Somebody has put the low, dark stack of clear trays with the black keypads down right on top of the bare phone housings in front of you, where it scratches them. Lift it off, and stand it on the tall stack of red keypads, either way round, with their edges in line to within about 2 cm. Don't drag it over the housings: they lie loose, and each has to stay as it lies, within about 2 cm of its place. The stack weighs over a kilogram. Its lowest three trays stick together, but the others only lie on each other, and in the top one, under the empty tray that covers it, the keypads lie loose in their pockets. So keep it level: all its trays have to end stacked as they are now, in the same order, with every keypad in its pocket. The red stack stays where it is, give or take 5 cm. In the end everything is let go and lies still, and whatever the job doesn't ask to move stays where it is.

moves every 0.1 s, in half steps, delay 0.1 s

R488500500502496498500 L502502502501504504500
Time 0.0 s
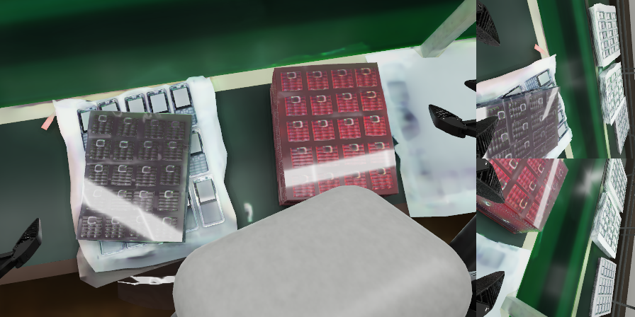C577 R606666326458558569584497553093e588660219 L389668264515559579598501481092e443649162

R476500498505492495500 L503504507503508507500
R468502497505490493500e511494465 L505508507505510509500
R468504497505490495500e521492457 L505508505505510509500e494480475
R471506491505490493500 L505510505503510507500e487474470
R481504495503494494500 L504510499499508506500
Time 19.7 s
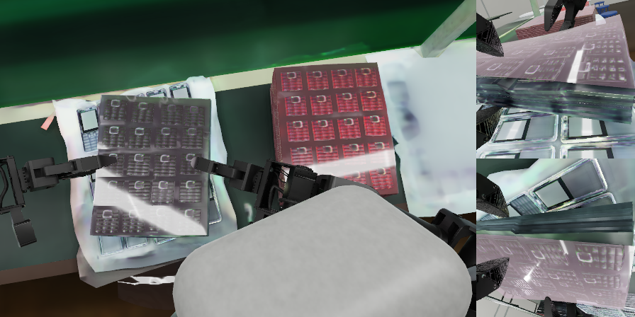C577 R476688291424557532440420502059e603653234 L428687292577556530441581500068e386617206

R512464500501498506500 L536474502
R502468498501498506500 L526478500
R502468500501498506500 L526478502
R508468499501498506500 L532476503
R514464502503498507500 L538472504
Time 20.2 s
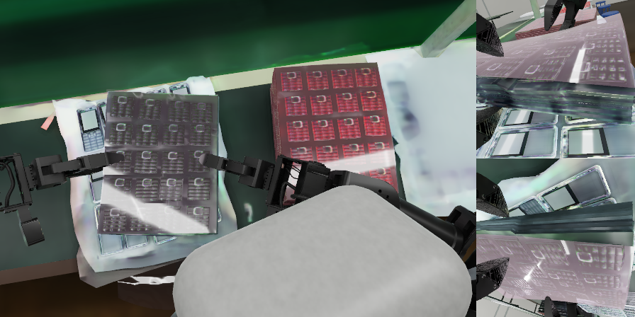C577 R482685292424557532440420502059e609650234 L434683293577557531441581499068e385616205

R514464502501498506500 L538474504
R514466502501498506500 L538474504
R514466502503498507500 L538472504
R512466502503498507500 L538472504
R514464502 L538472504
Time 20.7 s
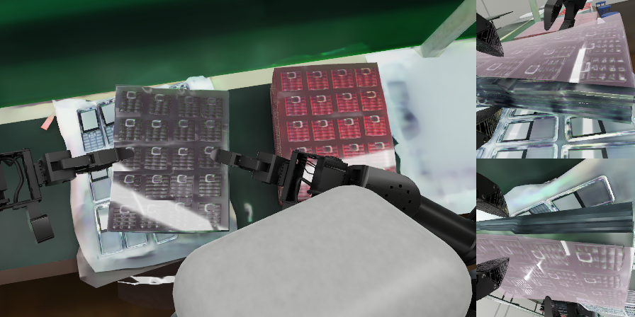C577 R488681294424557532440420501059e614646235 L440680294577557530441580499068e385616205

R504470499 L528478502
R504472501 L528480502
R510472500 L534478503
R516468502 L540474504
R516468502 L540476504503500494500
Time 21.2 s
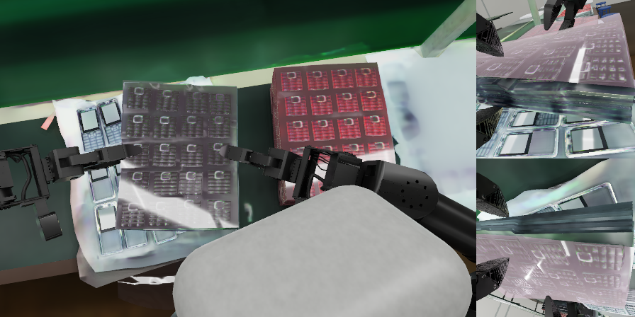C577 R493678295424557532440420501059e619642235 L445677295577557531441581499068e386616205

R516470502 L540476504
R514470500 L540476502
R514470500 L538474502
R514470500501496504500 L540474502
R504474499 L530480501
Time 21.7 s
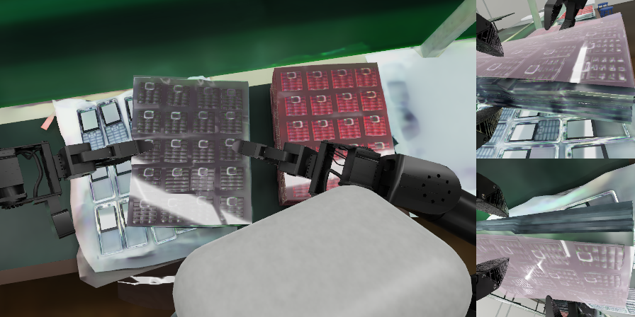C577 R500675296424557531440420501059e625636235 L452674296576556532441581499068e386617205

R506474501501498506500 L530480503
R512474502501498506500 L536480504
R516472502503498505500e517480493 L542478503
R516474500503498505500e517478493 L540480502
R516474500501498506500 L540478502501500496500
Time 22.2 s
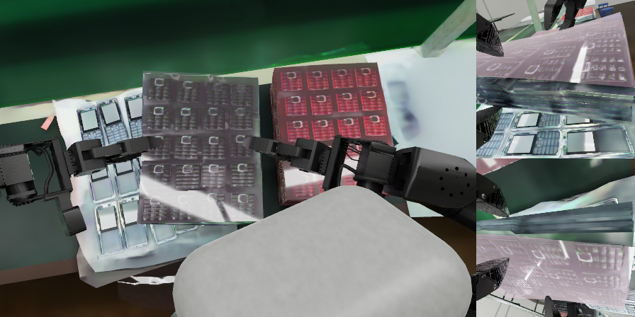C577 R506673298424557531440420501059e629630235 L458672298576556532441581499068e386618206

R518474501501498506500 L542480503
R516474500501498506500 L540480500
R516476500 L540480500
R506478499501496504500 L531482499
R506480499 L531484499
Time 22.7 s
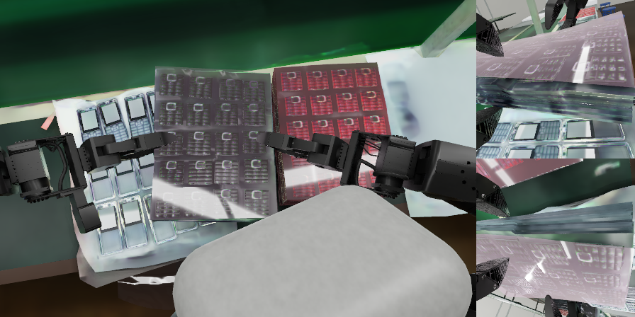C577 R512671299424557531441420501059e634623235 L464670299576556533441581499068e387620207

R512480502501498504500 L536484500
R517478505503498507500 L542484503
R518480503501498506500 L542484501
R518480503 L543484499
R518480503 L543482499
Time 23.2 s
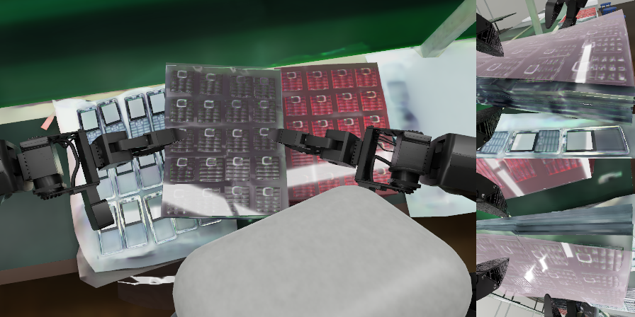C577 R518670300423557530441419500059e638615235 L470669300576556533441580499068e389623209

R520480503 L544482501
R520482503 L544482501
R508484501e507480497 L533486497
R508484499e504480499 L533486497
R514484502 L537486498
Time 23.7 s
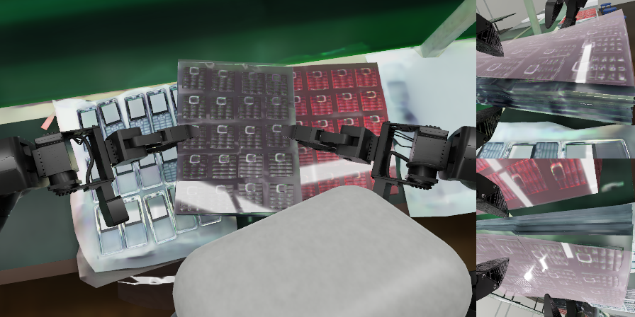C577 R524668302423557530441419501059e641605235 L476668302576556533441580499068e391626211

R517484505 L543484499501502494500
R518486503 L543486499
R520484503 L545484499
R519482505 L545484499
R519482507503498505500 L545484499501502496500
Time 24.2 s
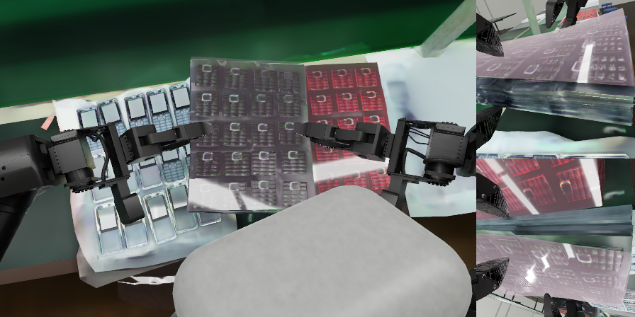C577 R532668303423557530441419500059e642604231 L483667303576556533441581498068e393630213

R519484505 L543484499
R508484503 L533484497
R508484503 L533486497499502494500e517520507
R514484504 L537486498499502494500e521524507
R517484505 L542486501501502494500
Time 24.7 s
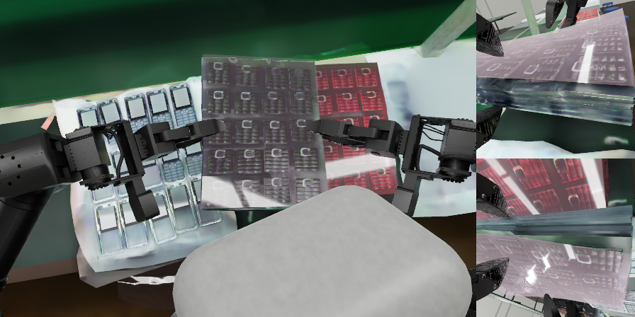C577 R538668304423557530440420499059e642606227 L490667304575557533441580497068e396634216

R517484505 L542486501
R517486505 L542486501
R517486505501496504500 L542486501
R517484505 L544486501
R517484505 L545486499
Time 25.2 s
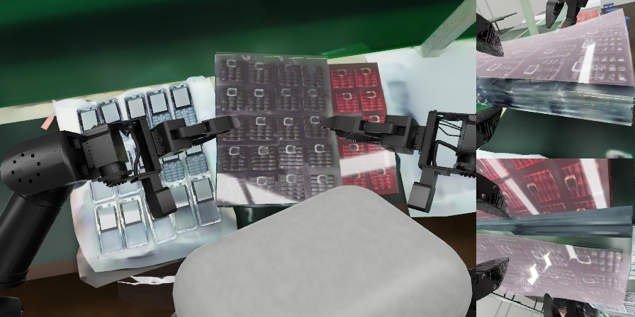C577 R545667306423557529440420499059e642607225 L497667306575556534441581497068e401638218

R508486501 L533486497
R506486501501498506500 L531486497
R512486502499498506500 L537488498
R517488505 L542490501
R517488505 L542490501
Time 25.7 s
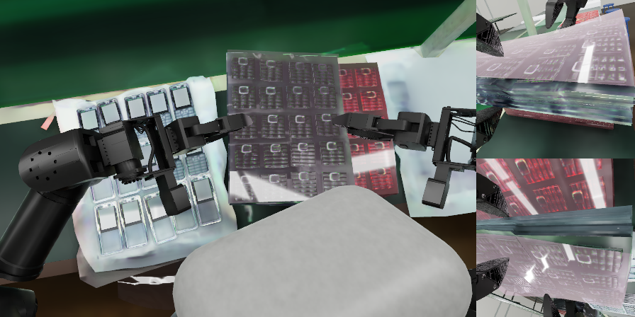C577 R551668308423557529440420499059e642607224 L503667307575556534441581497068e404641221

R517488505501498506500 L542490501501500496500
R517488505501498506500 L543490499
R517488505 L543488499
R517486505 L543488499501504494500
R506486503 L531488497501504494500
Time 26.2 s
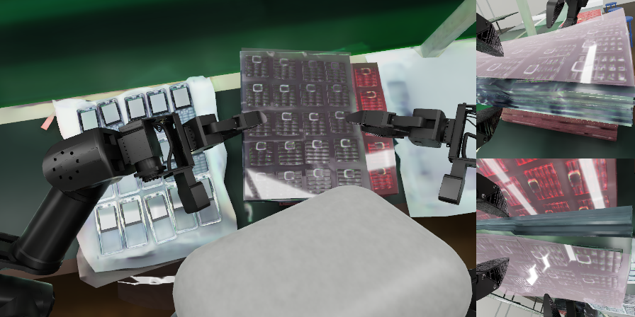C577 R558668309423557528441420499059e642607224 L510667309575556535441581497068e409644224

R506488503 L531492497
R510490502501498504500 L535494499
R516492504 L540494500
R516492504501498506500 L540494500
R516492504501496506500 L540494500
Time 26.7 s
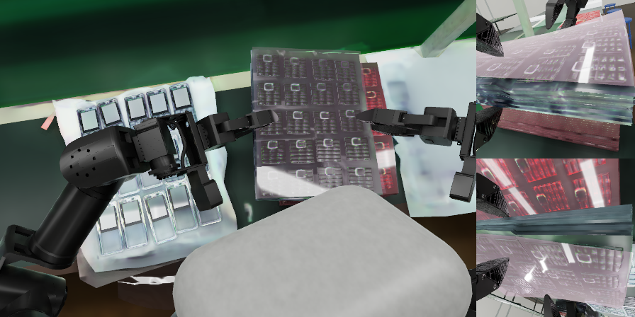C577 R564670310423557528440420499059e642606224 L516669309575556534441581497068e414647226

R515490506501496504500 L540494500
R515490506 L540494502501500496500e531518507
R517490507501498506500 L542494501e531518507
R505486505503498507500 L531492499
R503492505 L529498498
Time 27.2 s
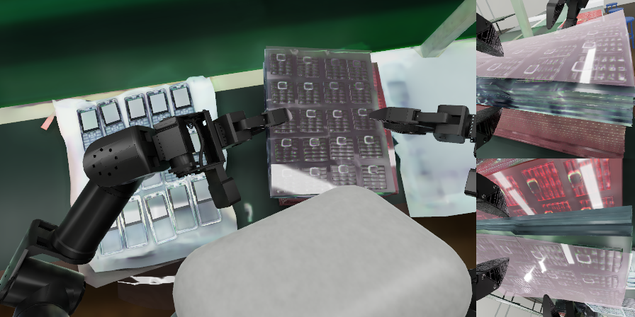C577 R571671312423557528440420499059e642605226 L523670311575556535441581496068e419650228

R506496503 L531502499
R510498504 L535504499
R507496505 L533502499
R507496505 L531500499
R505494505 L531500499
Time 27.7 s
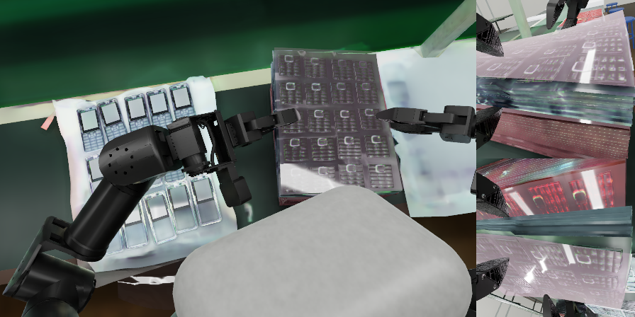C577 R575674312422557528441420498059e642605227 L527673312575556535441581496068e423651229

R503494505 L529500498
R501492504 L527498498
R499492504 L525496498
R497490506 L523496497
R497490506 L523496497
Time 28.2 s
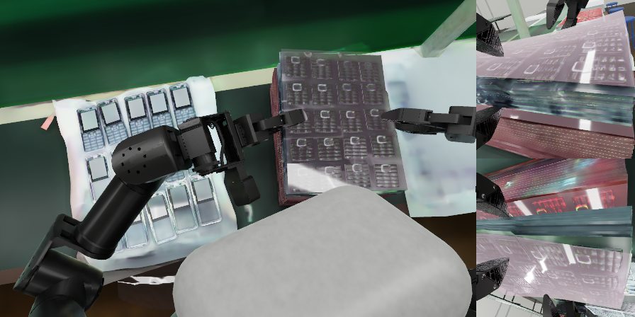C577 R579677313423557528440420498059e642604228 L531676312575556535441581496068e426652230

R497490506 L521494497
R493488503 L519492497
R490488502 L515494496
R487490504 L513494496
R488490502 L511496496
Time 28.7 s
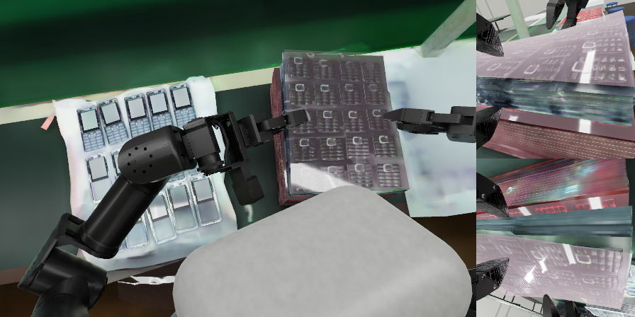C577 R581678314423557528440420498059e642604229 L532677313575556535441581496068e427653231

R488492502 L511496496
R488492502 L511498496
R488492500 L511498494
R488492500 L509498493
R490492502 L509498493
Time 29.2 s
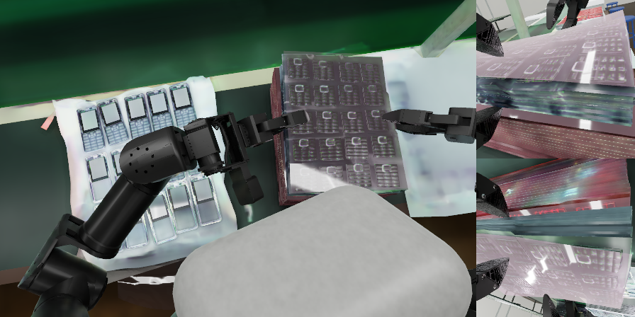C577 R581680314422557528441420498059e642603230 L533679313575556535441581497068e427653230

R490492502 L507498493
R490494500 L507500493
R492494501 L507500495
R492496501 L505502495
R492496501 L505500495
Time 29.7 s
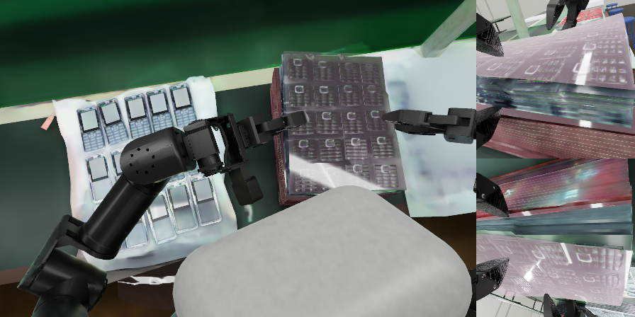C577 R581680314422556528442419498059e642603230 L533679313576555535442582497068e427653230

R492496499 L505500493
R492496499 L505500493
R492494499 L505500493
R492494499 L505500493
R492494499 L505500493
R492496499 L505500493
R492496499 L505500493
R492494499 L505500493
R492494497 L507500493
R492494499 L507500493
R492496499 L505500493
R492496497 L505500493
R492496497 L505500493
R492494499 L505500493
R490494498500498502506 L507500493500500498514
R488496498500498502506 L509500495
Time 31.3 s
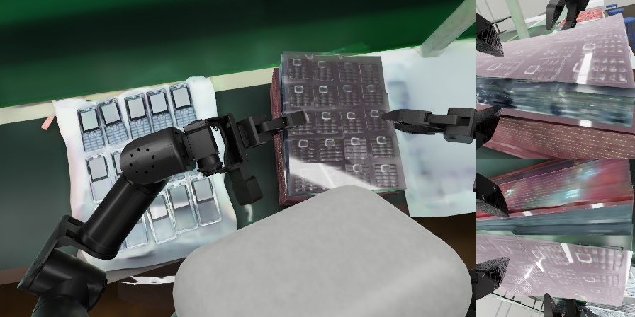C577 R580680314422555528442419498059e642603231 L533679313576555536443582497070e427653230

R486494498500498502511 L509500495498502500505
R488494498500498502508 L504502501
R490494498500498502513 L499502504500500502504
R492494501500500500510 L501500504
R494496501500500500514 L499500504500500500508
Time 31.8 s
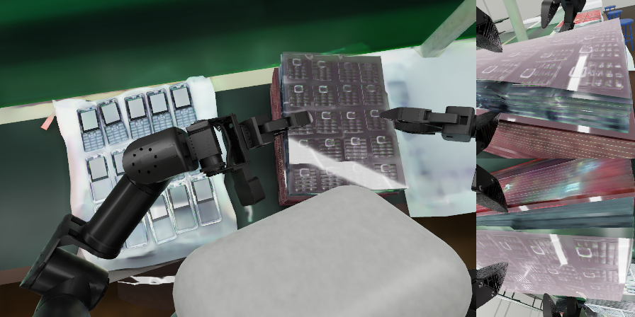C577 R578679314421555527442418498076e642602231 L534679312576555534443582497081e427653230

R498496502500500500510 L495500503500498500506
R502496502500500500514 L491500505500498500509
R505496505500500500510 L487500504500498500507
R516492504500500500506 L477496505500500500505
R522490503 L471492502
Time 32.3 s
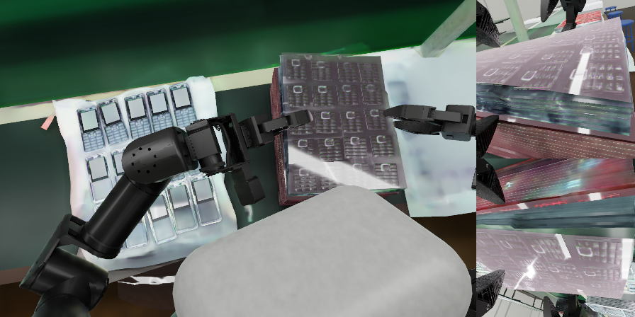C577 R579678315421555527443418498092e642602231 L533678312577554534443582497091e427653230

R523488506 L471490506
R520492503 L477492505
R518488501 L477488505
R520482501 L475482504
R522478503 L473478504
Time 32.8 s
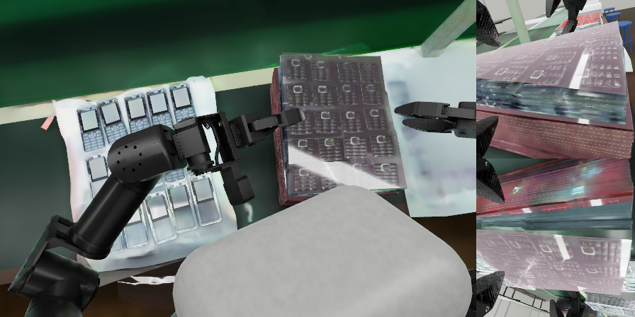C577 R584675315421555527443418498092e642602231 L529675312577554534443582497092e423651230

R522478503 L473476504
R522478503 L473476504
R522478503 L475476506
R518482503 L479482505
R510492502 L485492504
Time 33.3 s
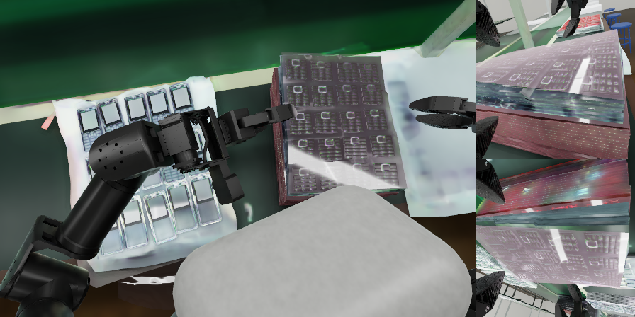C577 R588669315421555527443418498092e642602231 L524669312577554534443582497092e420650230

L491500503
L493500503
L493500503
L493502503
L493502503
L495500503
L498500502
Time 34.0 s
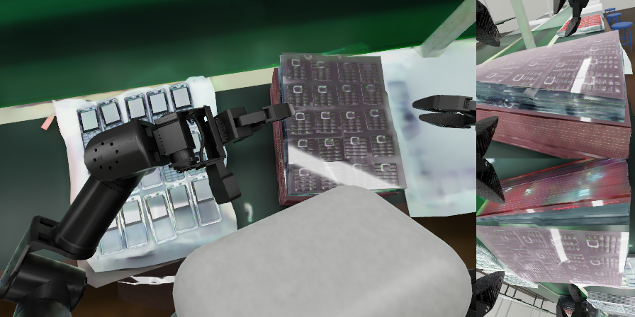C577 R589669316421555527443418498092e642602230 L523669312577554534443582497092e419649230

hold
hold
hold
hold
hold
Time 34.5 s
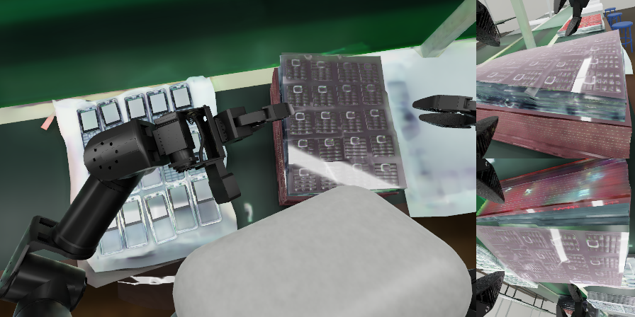C577 R589669316421555527443418498092e642602230 L523669312577554534443582497092e419649230

hold
hold
hold
hold
hold
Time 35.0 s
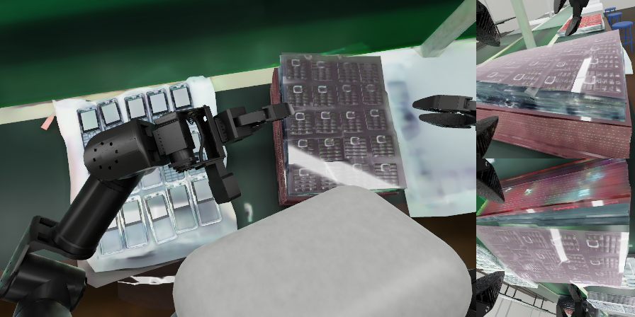C577 R589669316421555527443418498092e642602230 L523669312577554534443582497092e419649230

hold
hold
hold
hold
hold
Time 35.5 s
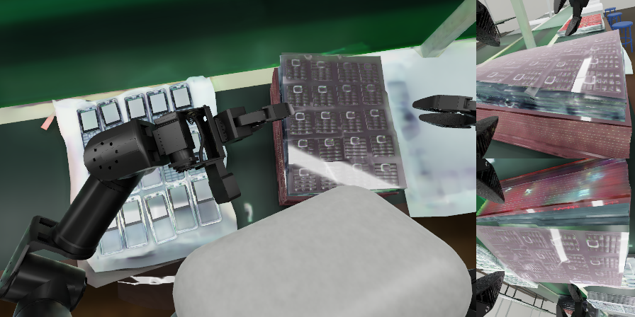C577 R589669316421555527443418498092e642602230 L523669312577554534443582497092e419649230

done
